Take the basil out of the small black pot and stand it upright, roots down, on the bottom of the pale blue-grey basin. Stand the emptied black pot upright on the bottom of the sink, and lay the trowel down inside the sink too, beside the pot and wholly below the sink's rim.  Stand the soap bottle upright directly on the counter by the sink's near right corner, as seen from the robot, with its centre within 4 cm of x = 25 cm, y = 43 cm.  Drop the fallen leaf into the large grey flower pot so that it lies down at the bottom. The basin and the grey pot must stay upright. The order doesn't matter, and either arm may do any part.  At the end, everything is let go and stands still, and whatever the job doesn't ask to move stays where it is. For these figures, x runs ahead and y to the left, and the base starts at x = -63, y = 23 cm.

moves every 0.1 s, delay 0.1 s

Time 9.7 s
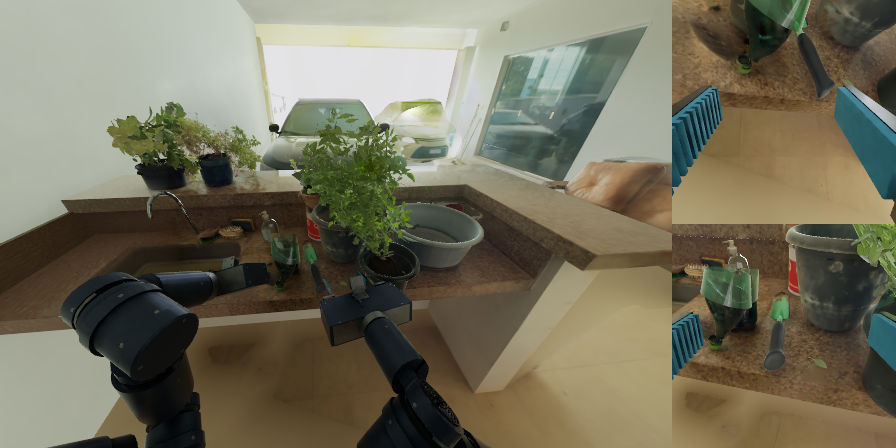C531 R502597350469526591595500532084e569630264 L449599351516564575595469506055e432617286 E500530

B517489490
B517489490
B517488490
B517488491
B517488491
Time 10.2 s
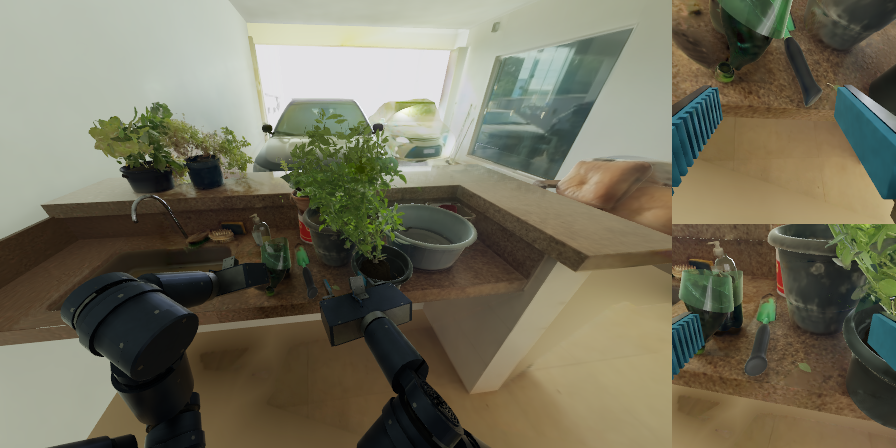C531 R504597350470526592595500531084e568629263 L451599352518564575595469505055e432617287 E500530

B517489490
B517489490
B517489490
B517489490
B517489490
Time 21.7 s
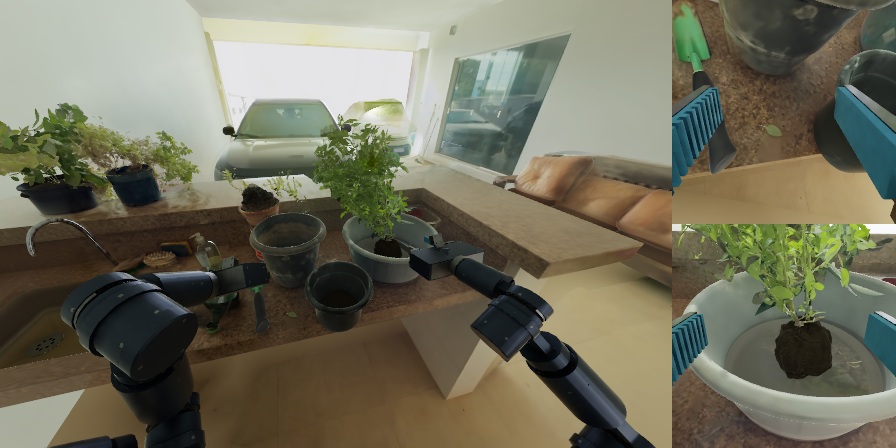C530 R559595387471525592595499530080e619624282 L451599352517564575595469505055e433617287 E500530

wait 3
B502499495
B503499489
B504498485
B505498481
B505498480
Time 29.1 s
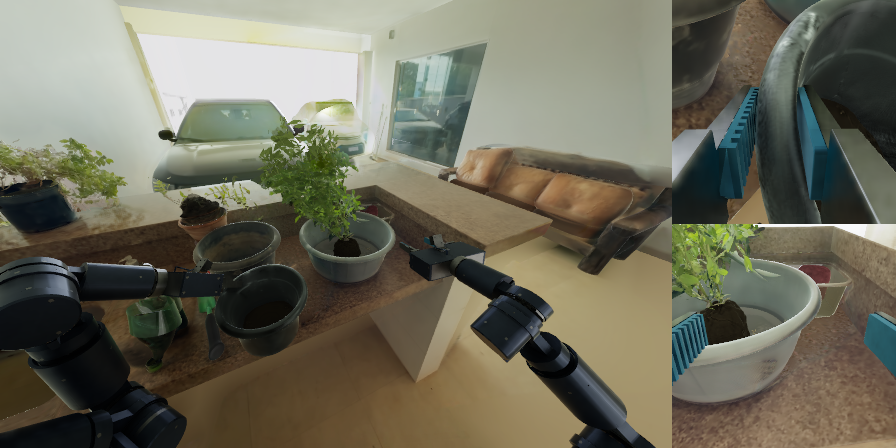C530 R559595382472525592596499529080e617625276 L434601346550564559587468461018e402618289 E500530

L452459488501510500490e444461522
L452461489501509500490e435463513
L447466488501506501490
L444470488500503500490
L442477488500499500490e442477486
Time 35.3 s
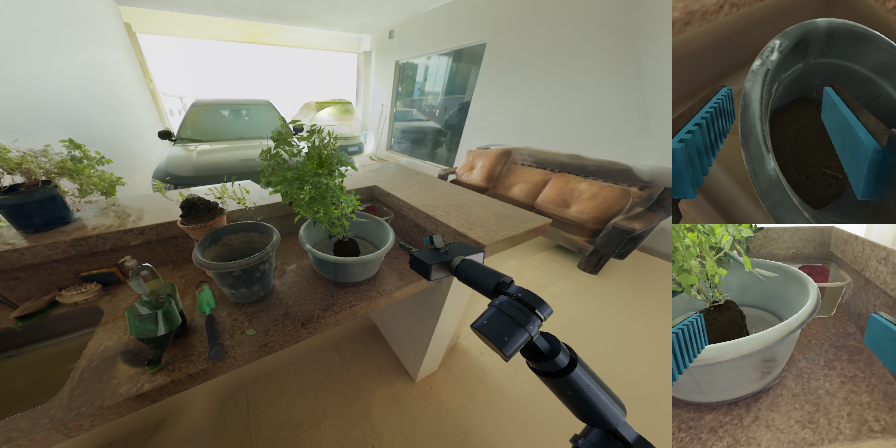C530 R559596382472526592596499529080e617625276 L224641275439564548538470588043e337610242 E500530

L536465513492516502500
L537464515491518502500
L530472512492514501500
L522479509495510501500
L511489504498506501500
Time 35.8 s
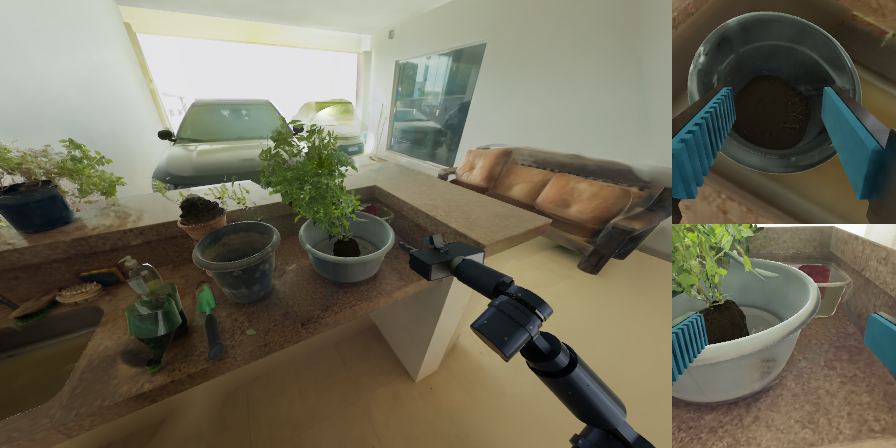C530 R559596382472526592596499529080e617625276 L241624281451569553561484577042e336609240 E500530

L502497501
hold
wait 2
L513496503499502500500
L527493507499505501500
L542490512499509502500
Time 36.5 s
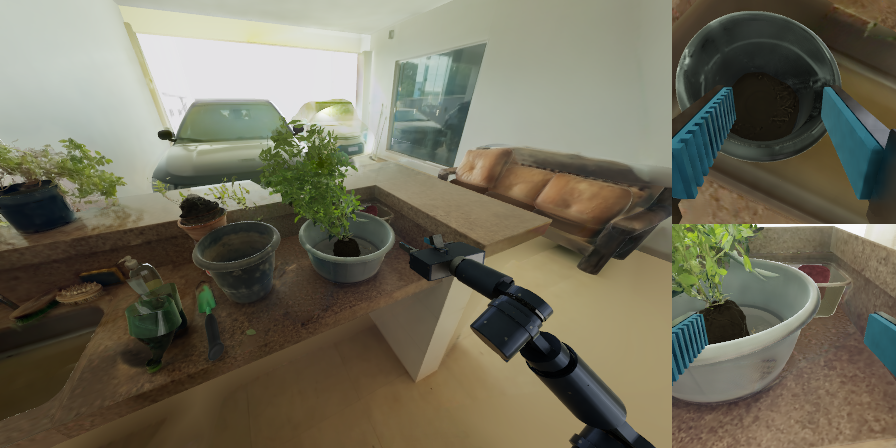C530 R559596382472526592596499529080e617625276 L247621283454570555566486574042e336609240 E500530

L554488515499511502500
L558486516499512502500
L559487517498513502500
L559487517498513502500
L559487517499512502500
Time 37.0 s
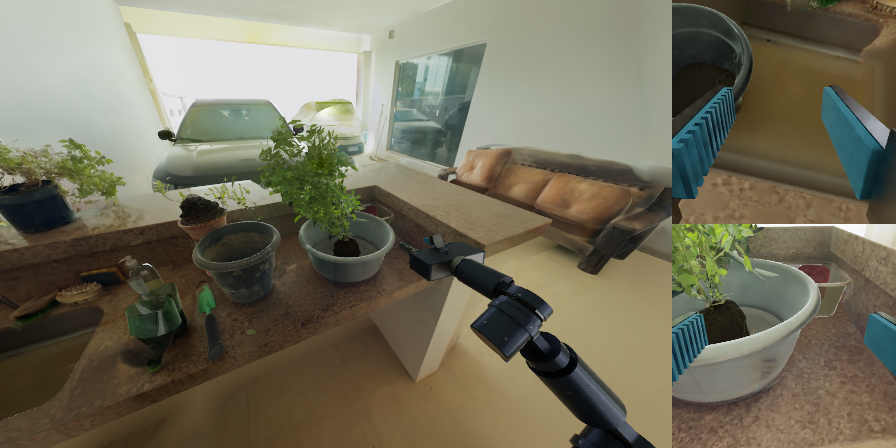C530 R559596382472526592596499529080e617625276 L277614291464570562581491558042e342616241 E500530

L560486517499512503500
L560486516498513503500
L559485516499512502500e498499498
L559486516499512502500e495497493
L559488517498509502500
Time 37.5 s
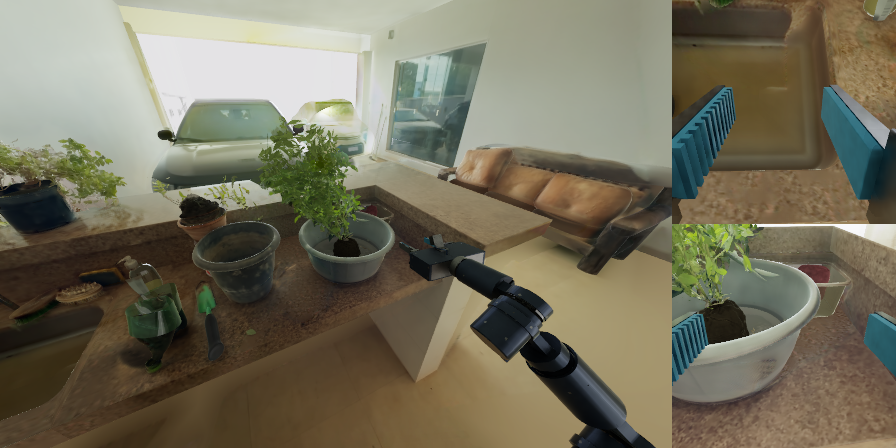C530 R559596382472526592596499529080e617625276 L309607300476569568592495538042e343617242 E500530

L559489517498506502500
L564488521497506501500e442422389
L533498510499500502500e452412358
L557498519497502501500e456363382
R500497500 L586498530496501499500e457349457
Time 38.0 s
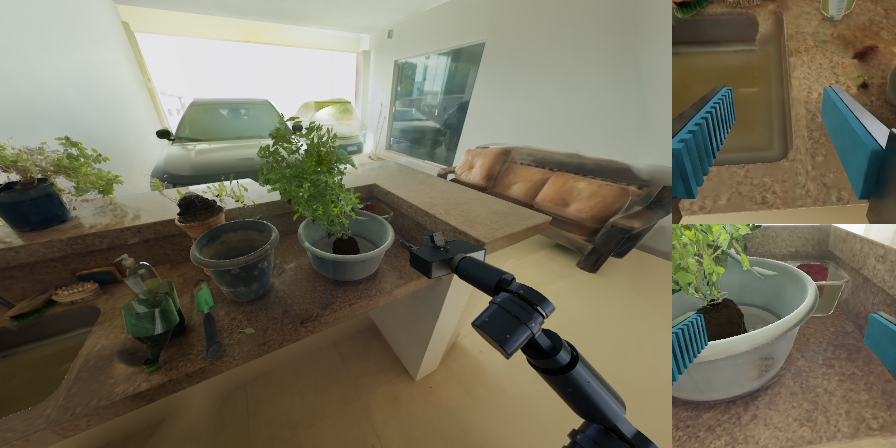C530 R560592385472526592596499530080e618622281 L326597306473569567592499539042e334601228 E500530

R500497500 L613502542495501497500e460397573
L641510554495501493500e490452692
L665525561497499485500e527477742
L666534555498495479500e567488736
Re500498497 L649523543498490483500e596470692
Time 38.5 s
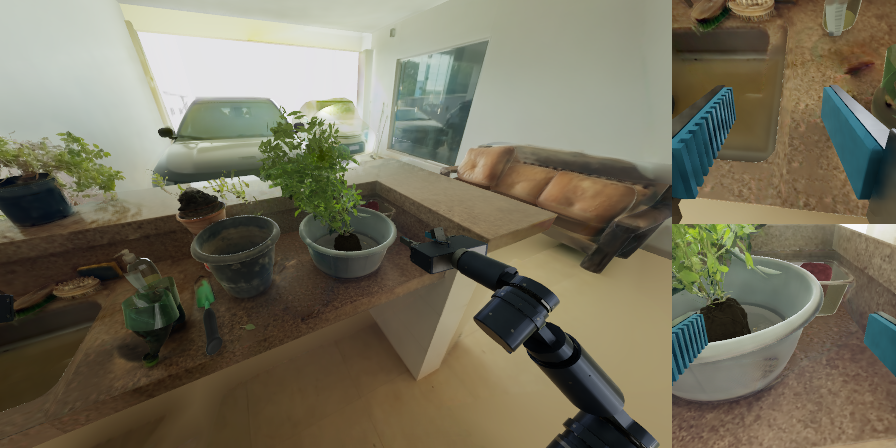C531 R554591384470526592595499531080e614622283 L344590312458569559585507552042e323568242 E500530

R500496500e500494496 L626509534497487492500e607453644
R500495500e499494497 L603502528498485498500e603448596
R500496500e500494496 L579507525497485498500e581460553
R500498500e500495495 L560517522495486495500
Re500496494 L552529521494484492500
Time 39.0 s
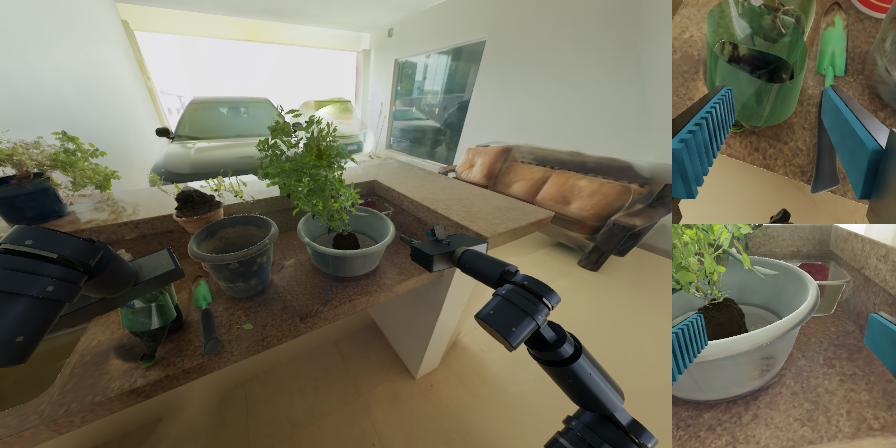C530 R557587387472526592596499530080e615619286 L398593335457578545570497571042e364549304 E500530

Re500496493 L548536520493483490500e539494514
Re500497493 L544541519493483489500e532497510
Re500497493 L541543520493483488500
Re500497493 L541545519492484488500
Re500497493 L540544519493483488500
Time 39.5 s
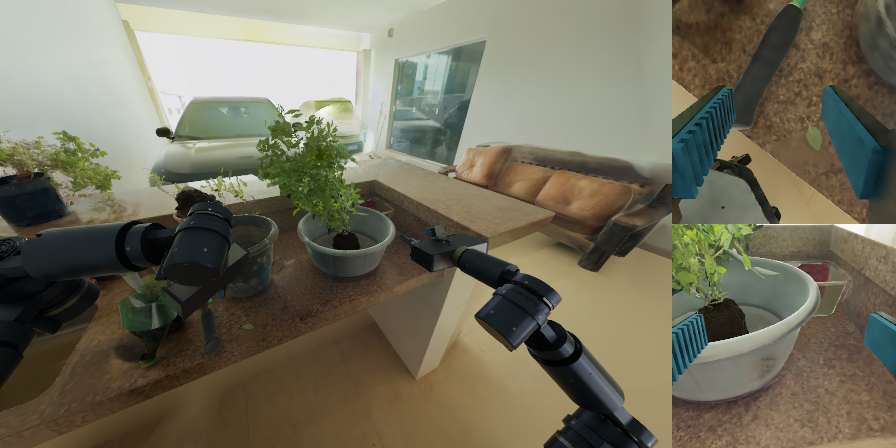C530 R557587387472526592596499530080e615619286 L422613347464591521543496590042e384550311 E500530

Re500497493 L533536515494486490500
Re500497493 L525527510495491493500
Re499497493 L512514505498495497500e510502501
Re499497493 L503504501e501497500
Re500497493
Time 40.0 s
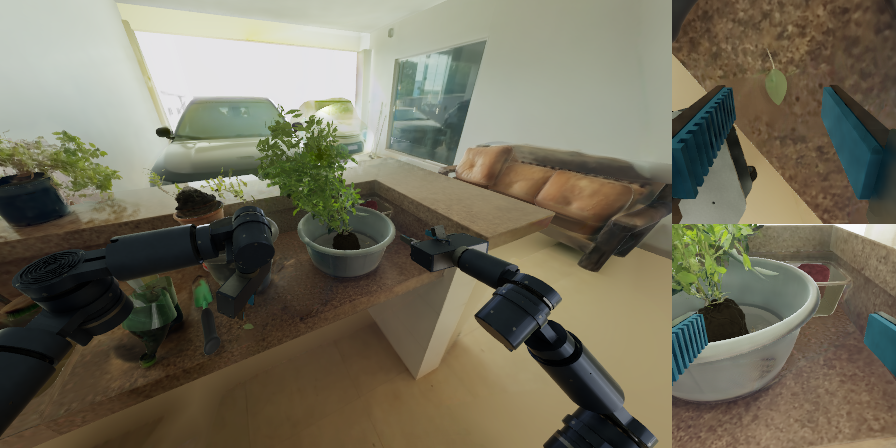C530 R557587387472526592596499530080e615619287 L435628352473596507525500597042e395557313 E500530

Re500497493
Re500497493
L495510500
L491520500500501499500
L491522499
L492519499
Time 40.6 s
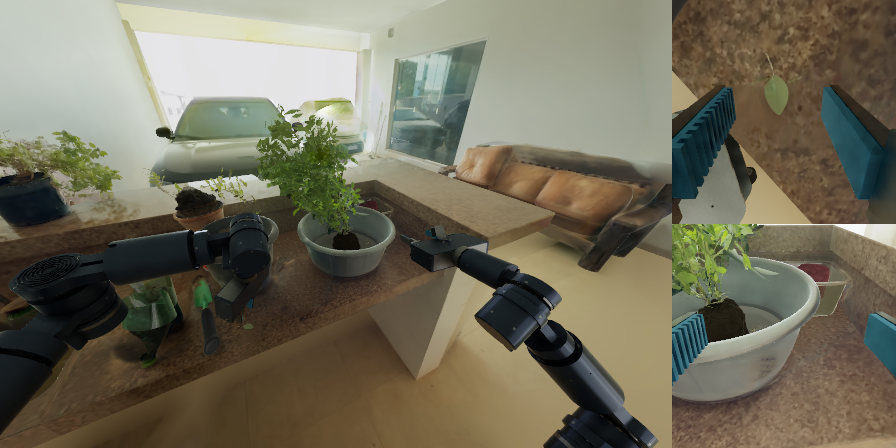C530 R557587387472526592596499530080e615619287 L433632352474596507526499597042e393559313 E500530

L494516500
L497514501
L498513500
L498513500
L499508500
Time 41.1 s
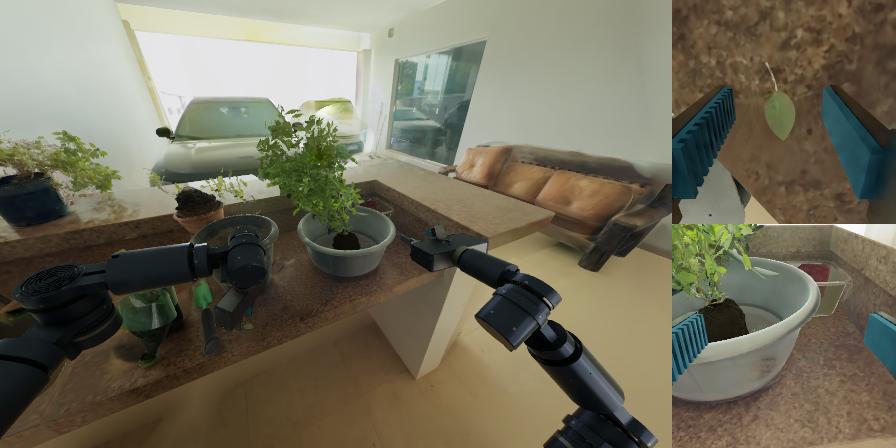C530 R557587387472526592596499530080e615619287 L430640353474596507526499597042e390564313 E500530

L500503500
hold
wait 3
L500502500
L500503500
L500503500
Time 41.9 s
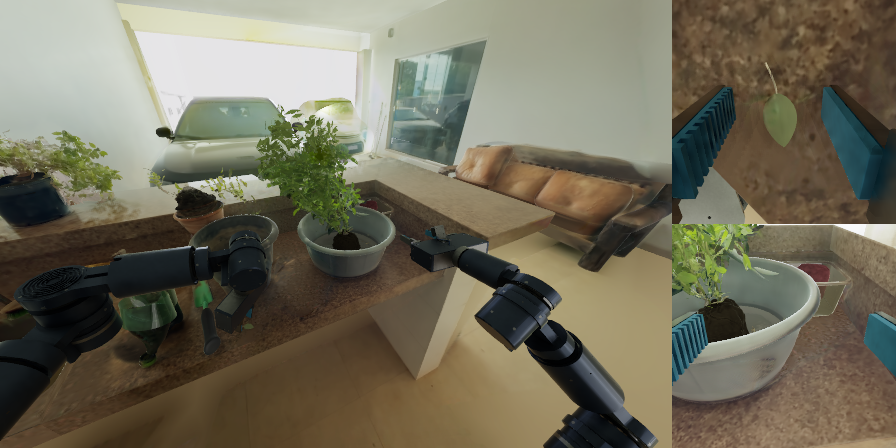C530 R557587387472526592596499530080e615619287 L430642353474596507526500597042e390565313 E500530

L500503500
L500503500
L500502500
L500502500
L500503500
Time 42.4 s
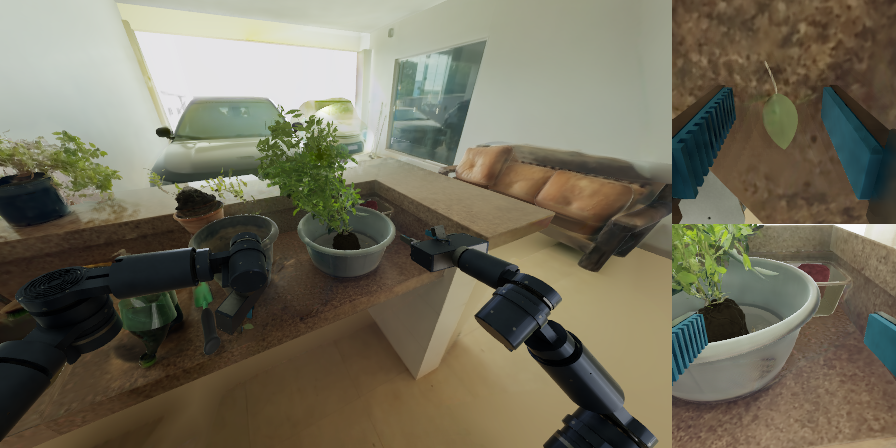C530 R557587387472526592596499530080e615619287 L430643353474596507526500597042e390565313 E500530

L500504500
L500503500
L500503500
L500503500
hold
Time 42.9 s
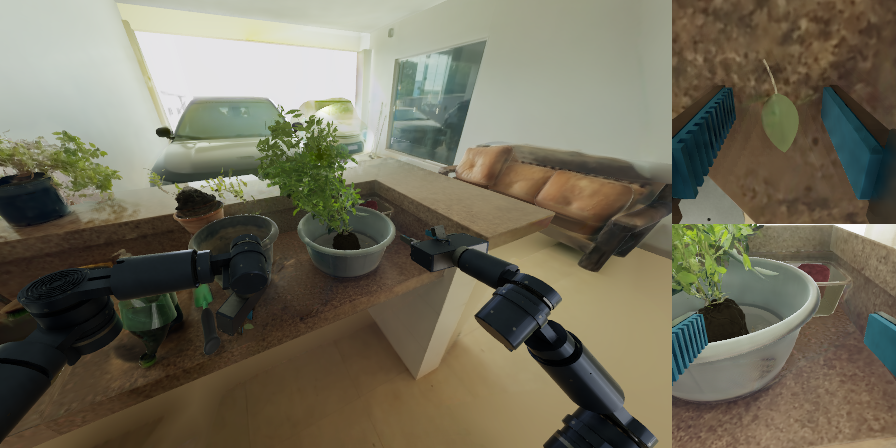C530 R557587387472526592596499530080e615619287 L430644352474596507526500597042e390566313 E500530

L500502500
L500503500
L500503500
L500500500
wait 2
L500499500
L500498499
hold
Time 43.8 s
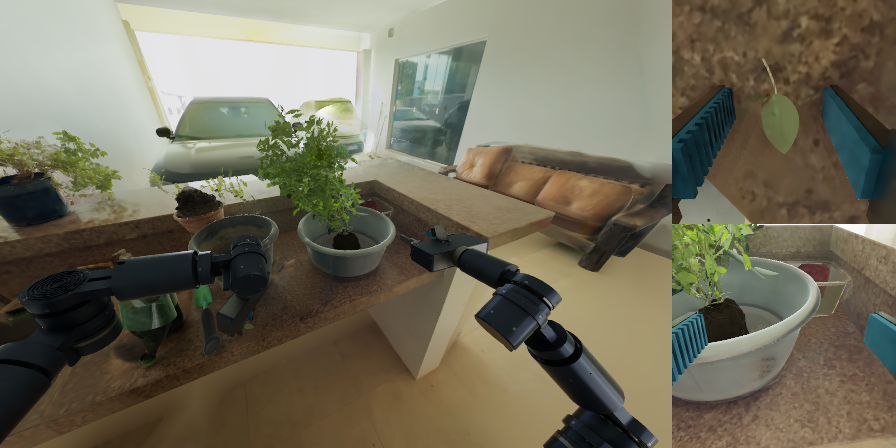C531 R553589384470526592595499531080e613622284 L428647347474596507524500597042e388569306 E500530

hold
hold
hold
L500500500500500500460
L500500500500500500460
L500501500500500500476
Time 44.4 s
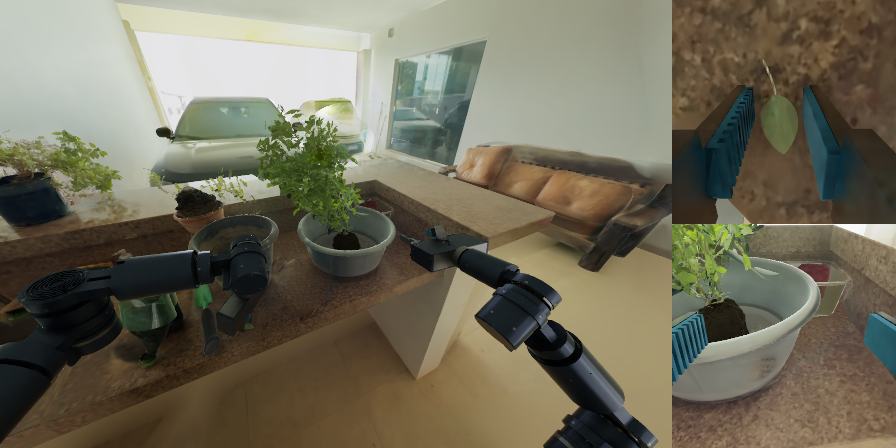C531 R553589384470526592595499531080e613622284 L427647347474596507524499597020e388568306 E500530

L500501500500500500484
L500500500500500500484
L500500500500500500484
L501491498
L502481497
L501477496
L501477496
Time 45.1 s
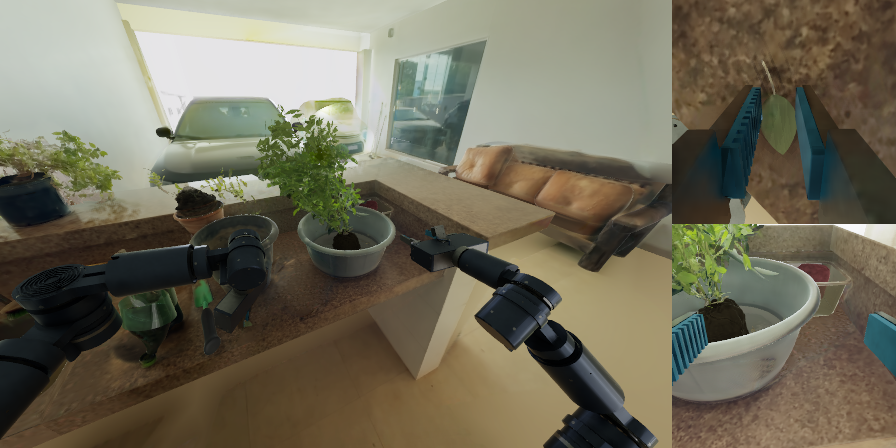C531 R553589384470526592595499531080e613622284 L428642346474596507524500597017e388566306 E500530

L501488498
L500497500
L500500500
hold
L499495500501505501490
L499490500503510503490
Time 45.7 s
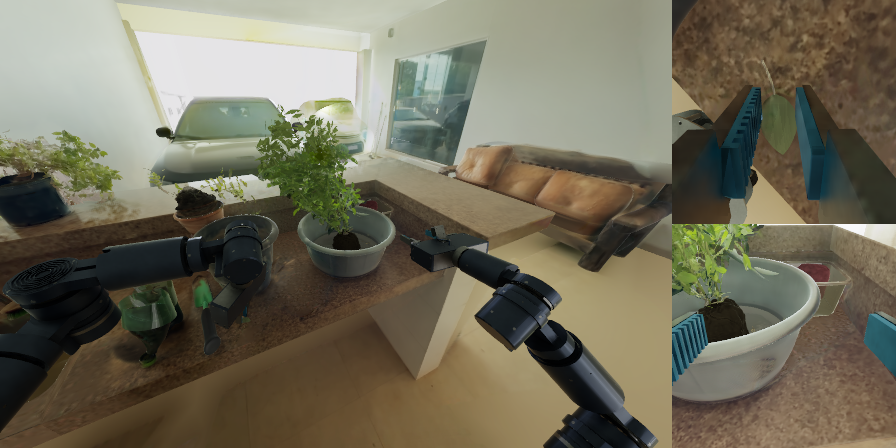C531 R553589384470526592595499531080e613622284 L428637345474596507525499597017e387563306 E500530

L498483500505515505490
L496478500505520506490
L496476501506521507490
L496475501507522507490
L496475501506523506490
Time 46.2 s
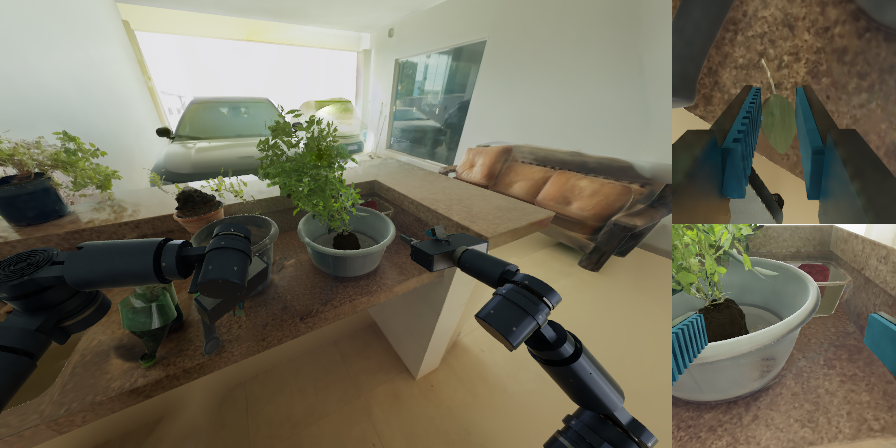C531 R553589384470526592595499531080e613622284 L427626345470592526557496582017e384557305 E500530

L496475500506522507490
L496474500507522507490
L497474500507522506490e483481493
L497474502507522506490e480481491
L497472503507523506490
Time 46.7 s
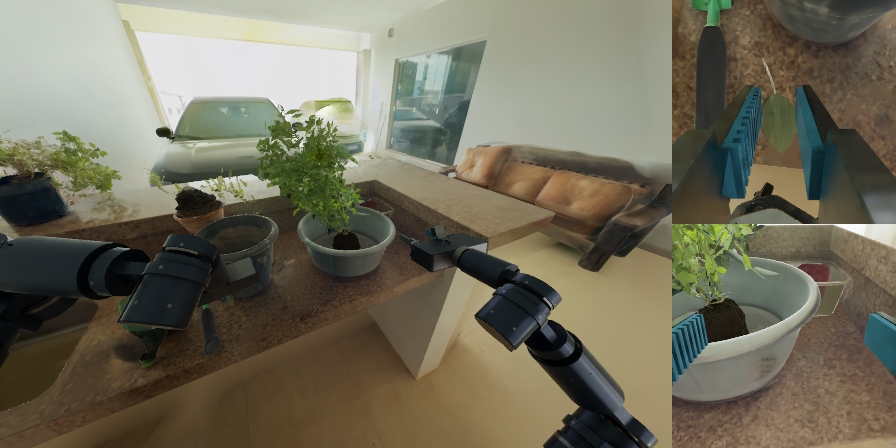C531 R553589384470526592595499531080e613622284 L425612345474583549587497550017e375549302 E500530

L497469506507523503490
L497466509508522501490
L496464512508521500490
L498464513508522500490
L497464517508522500490
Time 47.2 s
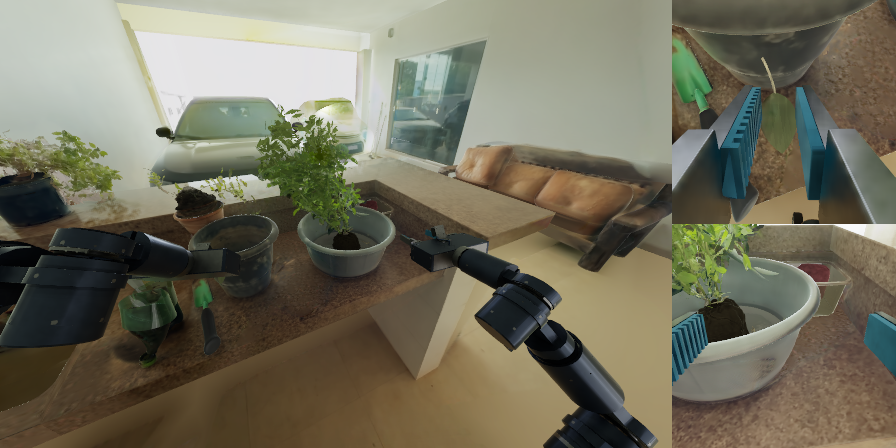C531 R553589384470526592595499531080e613622284 L424594349496574567600499507017e359545294 E500530

L495465520508522500490
L491479537506516499490
L487491553504510499490e485507489
L486504554501504499490e496503497
L487511552
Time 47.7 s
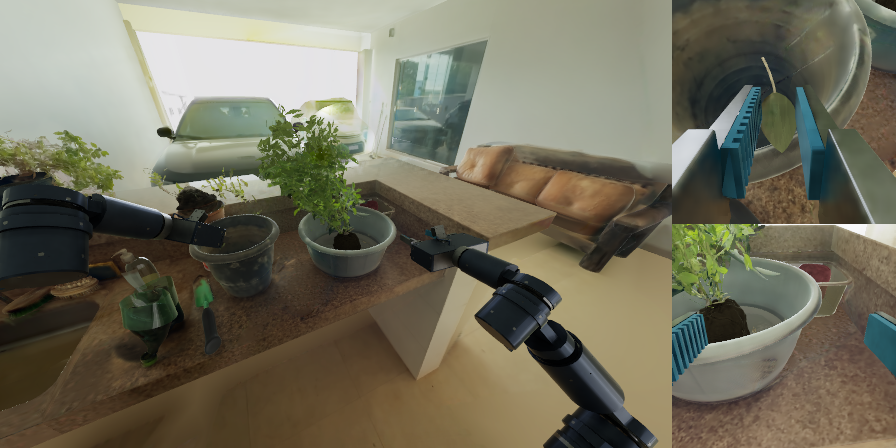C531 R553589384470526592595499531080e613622284 L419582368518567572597500475017e345549285 E500530

L489519540
L489524531
L490525525
L492524521
L496514511
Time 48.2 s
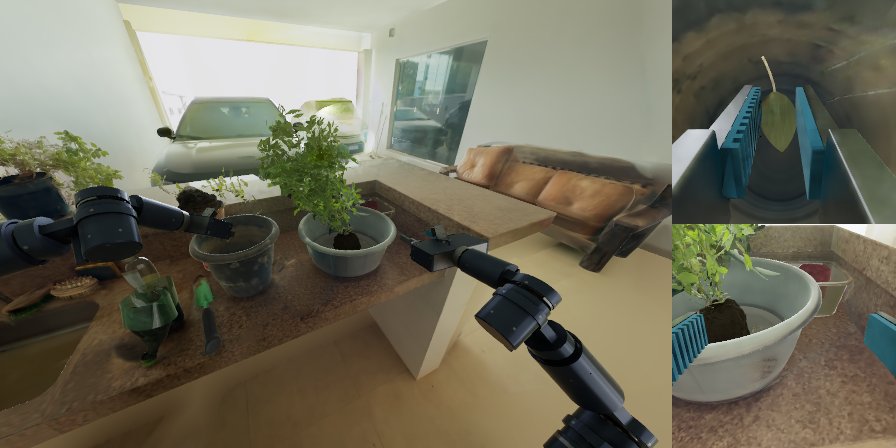C531 R553589384470526592595499531080e613622284 L413593387519567572597499476017e346554287 E500530

L499504502
hold
hold
L501500500501500500539
L501500500501500500539
